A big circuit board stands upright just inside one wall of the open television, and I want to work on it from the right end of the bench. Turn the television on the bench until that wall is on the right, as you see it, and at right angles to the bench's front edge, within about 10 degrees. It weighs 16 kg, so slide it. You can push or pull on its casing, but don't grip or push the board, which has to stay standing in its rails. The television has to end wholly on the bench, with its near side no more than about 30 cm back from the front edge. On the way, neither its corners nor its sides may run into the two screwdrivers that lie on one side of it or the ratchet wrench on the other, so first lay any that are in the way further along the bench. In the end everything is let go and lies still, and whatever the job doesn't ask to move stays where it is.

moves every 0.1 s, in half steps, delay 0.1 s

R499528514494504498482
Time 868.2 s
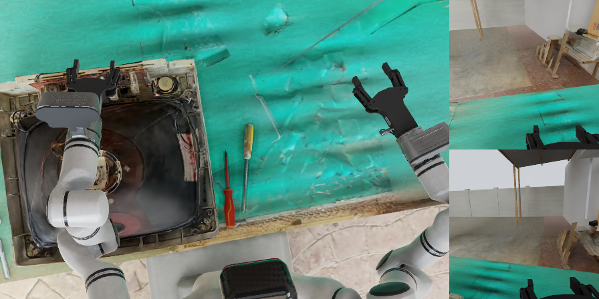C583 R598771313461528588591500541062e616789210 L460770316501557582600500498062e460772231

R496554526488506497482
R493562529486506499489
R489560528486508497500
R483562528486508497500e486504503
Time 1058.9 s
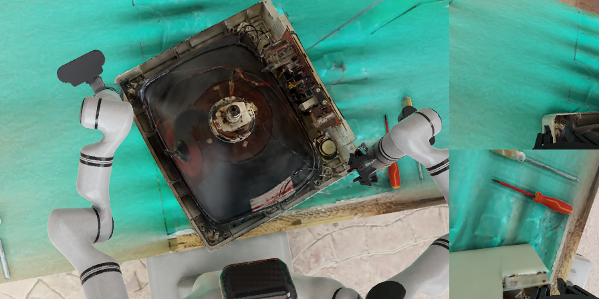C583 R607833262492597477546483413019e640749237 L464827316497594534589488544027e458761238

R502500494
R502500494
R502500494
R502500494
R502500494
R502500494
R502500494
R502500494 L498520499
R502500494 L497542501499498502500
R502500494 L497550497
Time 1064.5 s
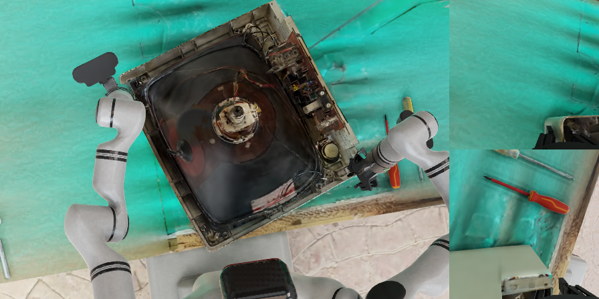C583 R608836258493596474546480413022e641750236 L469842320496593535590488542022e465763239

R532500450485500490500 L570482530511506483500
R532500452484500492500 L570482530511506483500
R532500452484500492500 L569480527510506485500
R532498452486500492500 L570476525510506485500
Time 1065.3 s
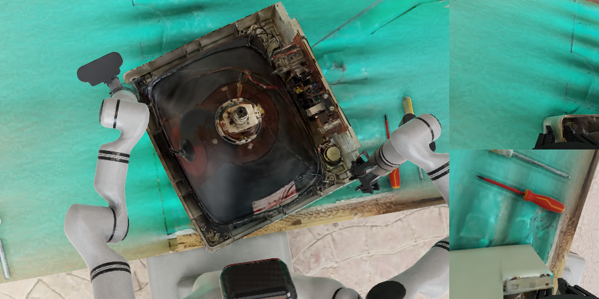C583 R609835257493596473545479413021e642749235 L471842320497593536590487541022e465764238

R528496457488500493500 L564480528510508487500
R528496457488500493500 L565476526510508487500
R528500455486500492500 L567474526510506485500
R527500455485500494500 L569478527510506485500
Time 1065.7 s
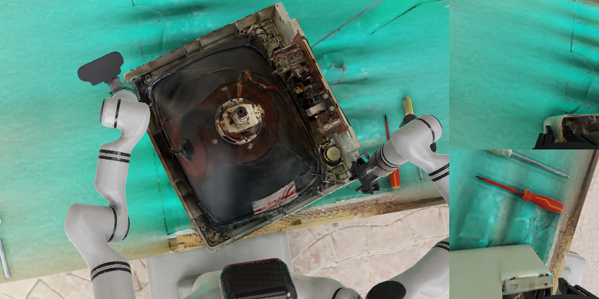C583 R609835256493596473544479413023e642749234 L471841320497593536590487541022e465763239

R527498455485500494500 L566482528510508487500
R528496457488502493500 L567484531510508487500
R528496455488502493500 L568482529510506485500
R527498453485500494500 L569476527512506485500
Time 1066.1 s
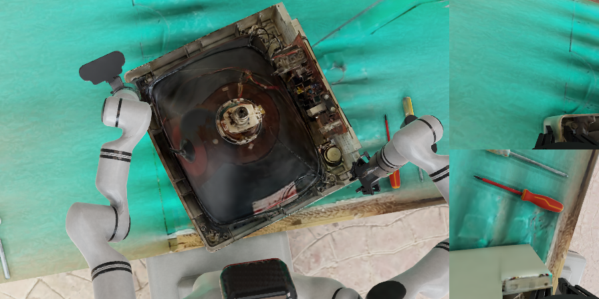C583 R609835256492596473544479412023e642749234 L472841321497593536591488540022e466763239

R527502453485500494500e502512490 L567476526512506485500
R525506454486500492500e503514488 L567480526510508485500
R527504455486500492500 L566482528510508487500
R528500451486500492500 L568482529510506487500
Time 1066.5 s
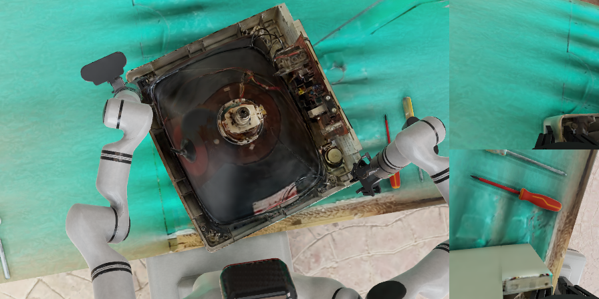C583 R609835255491596473543479412021e643750233 L472841321497593537591487539022e466764238

R527500453486500492500 L568480529510506485500
R527496455486500492500 L567476526510508485500
R526496456485500494500 L566474524510508485500
R527496455485500494500 L568474525510508485500
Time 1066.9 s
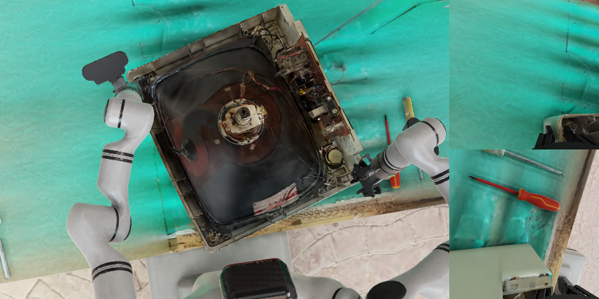C583 R610835255491596473543479412023e643750232 L473841321497593537591487538022e466764239

R525500454485500494500 L569478527510508487500
R525500454488500493500 L568482529510506487500
R525498454488500493500 L567484531510506487500
R525498454485502494500 L570482530512508485500
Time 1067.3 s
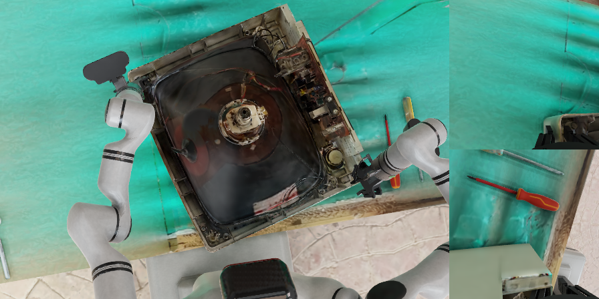C583 R610835254491596473542479412023e643750232 L474841321497593537592488538022e466764239

R525498452485502494500 L571476528512508485500
R525496452485500494500 L570472525512508485500e498500499
R525492458487500495500 L567476526510508485500
R524490460487500495500 L572476530511508483500
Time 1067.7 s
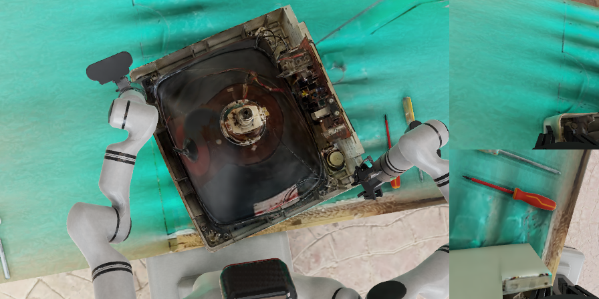C583 R610835253490596472541479411023e644750231 L475841322498592538592487537021e466764239

R523494458487500495500 L568482529510506485500
R523498458487500495500 L566482528510506487500e504492506
R522502455487500495500 L567478526510506487500e500494504
R523506453487500495500 L568472525511506483500
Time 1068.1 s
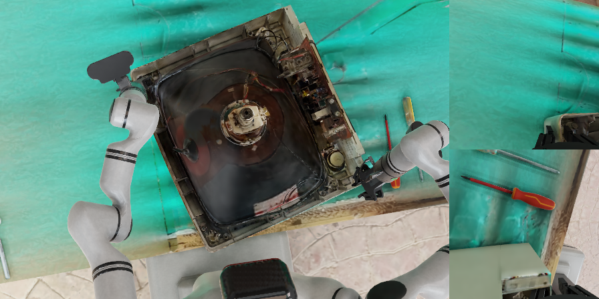C583 R610834253489595472541479411023e644749230 L475841322497592538592488536021e466763239

R522502455487500495500 L568470525511508483500
R524496456486500492500 L568474525510508485500
R523494458486500492500 L567478526510508485500
R524494456487500495500 L568480529510508485500
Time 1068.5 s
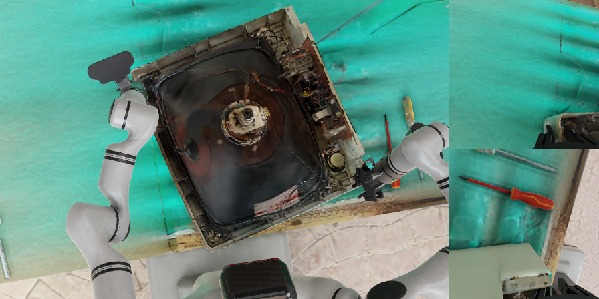C583 R610834252489595472540479411023e645749230 L476841322498592539593487536022e466764239

R523498453487500495500 L570478530510508485500
R523502453485500494500 L569474527510506485500
R523504453485498494500 L570474525510506485500
R519502462488498493500 L560480523510506487500
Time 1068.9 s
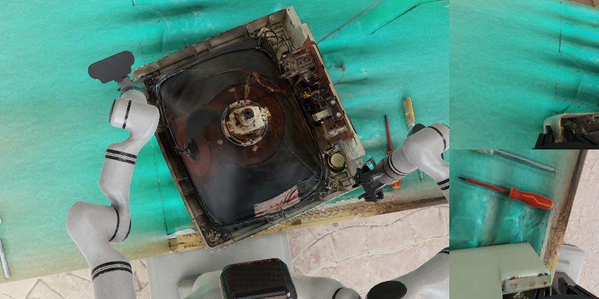C583 R610834252488595473539479410023e645749229 L476841322498592539593487536022e466763239

R516498470490500494500 L551486522509506488500
R515496474491498496500 L547490523508506490500
R513496477493498497500 L542486519508506490500
R510500480493500497500 L538480513506504491500
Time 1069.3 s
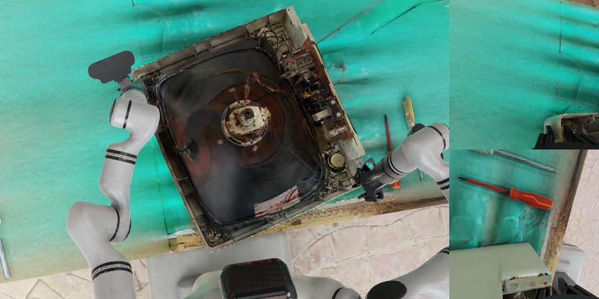C583 R610834252488595473539479410022e645749229 L476841322497592539593488535021e466763239

R508504484494500498500 L533480509506504491500
R505508487 L529484509505504493500
R505506487 L527492513505504493500
R506504485 L528492515505504493500
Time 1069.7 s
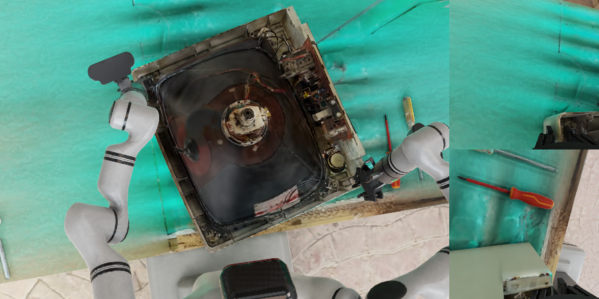C583 R610835252488595472539479410019e645750230 L476840322498592539593487535020e465764238

R508504484 L529490514505502493500
R508502486 L529488514505502493500
R508502486 L530486512505504493500
R500500500500500500500 L500500500500500500500
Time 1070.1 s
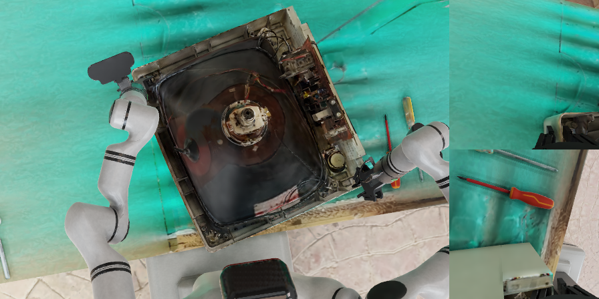C583 R610835252488595472539479410019e644750230 L476841322498592539593487535020e465764238

hold
hold
L504498501
L504498501
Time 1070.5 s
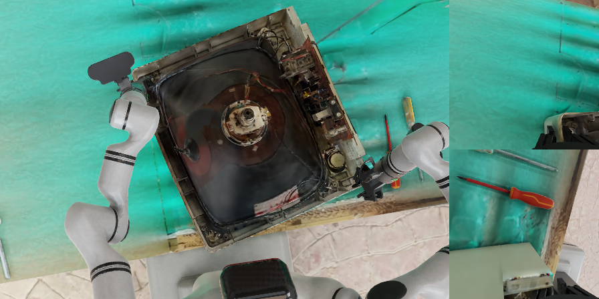C583 R610835252488595472539479410019e644749230 L476841322497592539593488535018e465764238

L504498501
L504498501
L504498501
L504498501
L504498501
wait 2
R495478507502500501514
R490456513
R481450516503500503500
R474454516506500507496
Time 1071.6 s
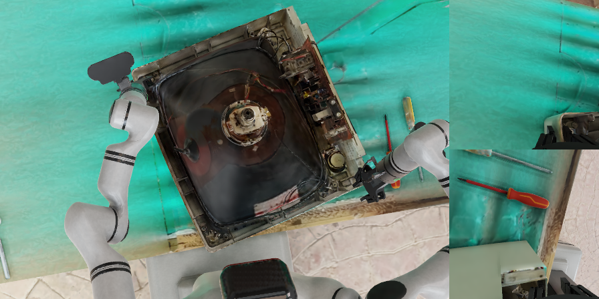C583 R609828253488595472539478410032e645748230 L476841322497592539593488535018e465764238

R455472499505502510495
R436490488503502514500
R441498487501500513500
R438498488501502513500
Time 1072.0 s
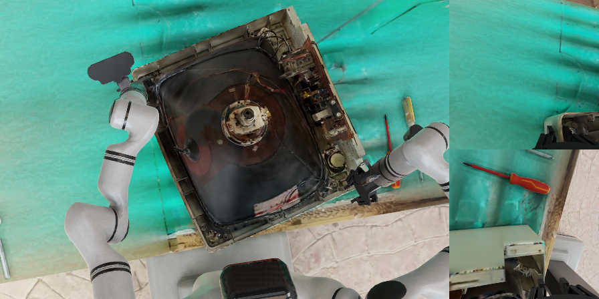C583 R600825249482594472539481410028e645748230 L476841322497592539593488535018e465764238

R429498485503502514500
R431500484503502514500
R430498485502502516500
R425498483502502516500
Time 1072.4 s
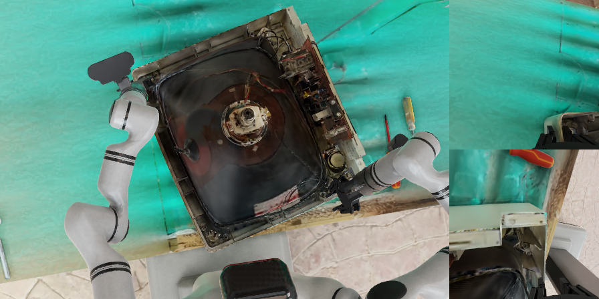C583 R588825245475593472539484409028e644751229 L476841322497592539593488535018e465764238

R429498485502502516500
R429498483502502516500e488534493
R426498480502502516500e486538492
R430498481505500515500
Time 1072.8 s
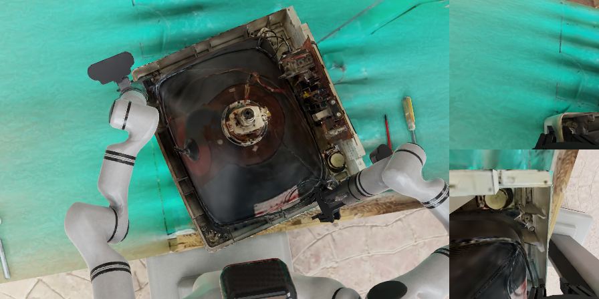C583 R575825240466590473540488409028e642757228 L476841322497592539593488535018e465764238

R431498484505502515500
R426498481504502517500
R439498485503500514500
R439498485504500512500
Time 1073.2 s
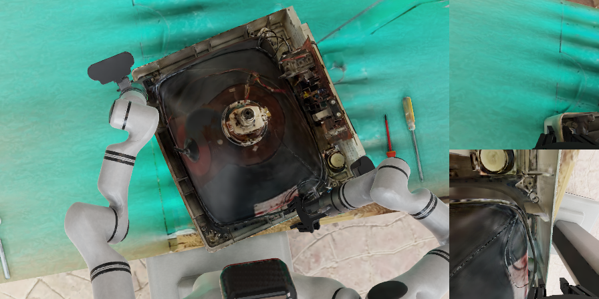C583 R563825235458587475540493409028e640763226 L476841322497592539593488535018e465764238

R429498483505502515500
R443496486505500515500
R445496487506500513500
R432498482507502514500
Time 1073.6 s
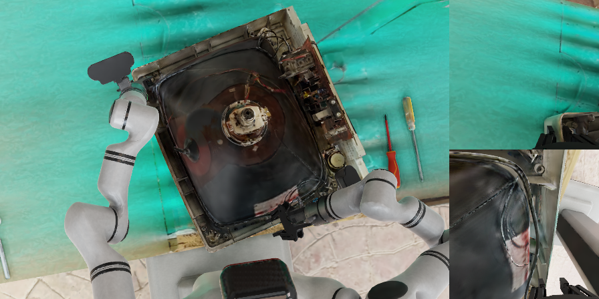C583 R553825231453585477540498408028e637768225 L476841322497592539593488535018e465764238

R443494486506500513500
R445494487505500515500
R432496482507500516500
R442494484504500512500
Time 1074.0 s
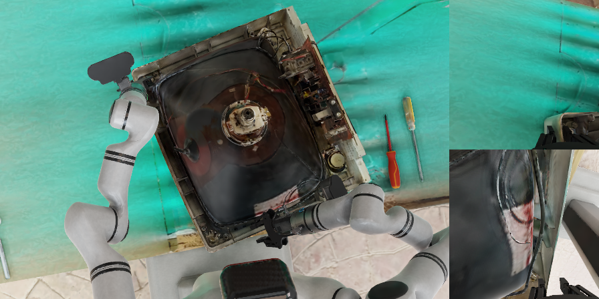C583 R542826227446582480540505409028e633773222 L476841322497592539593488535018e465764238

R447494488504500512500e472532485
R443496486506500513500e470534477
R443492482505500515500
R464492494503502510500
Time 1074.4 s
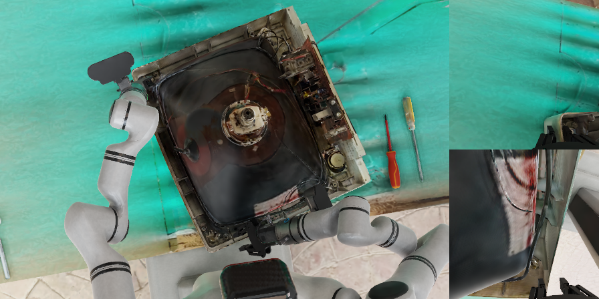C583 R533826223441579482540510409028e628779220 L476841322497592539593488535018e465764238

R470494495502502507500
R468494494503500508500
R466492493503500510500
R471492497503500508500
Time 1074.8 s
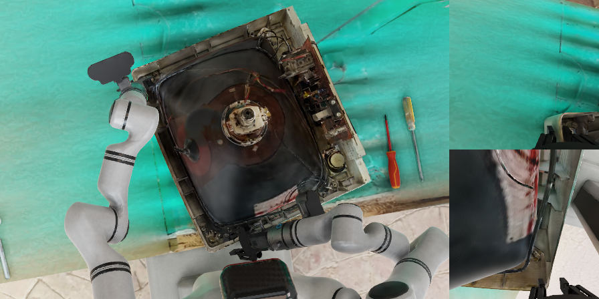C583 R528826221439577483540512409028e625782217 L476841322497592539593488535018e465764238

R475492497502500507500
R477492498502502507500
R477494498502502507500
R477494498502500507500
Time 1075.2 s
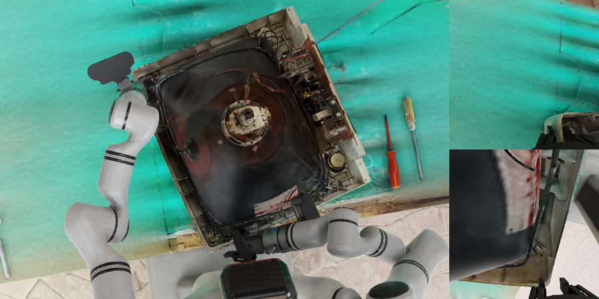C583 R525826220437576484539514409028e623783216 L476841322497592539593488535018e465764238

R479494498
R486494503
R490492503
R492494503
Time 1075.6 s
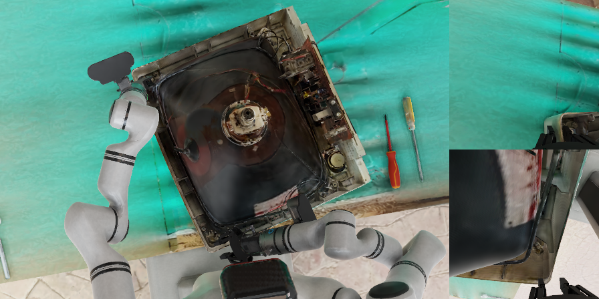C583 R524826220436575484539514409028e623784215 L476841322497592539593488535018e465764238

R492494503
R492494503
R492494503
R495496502
R496496500
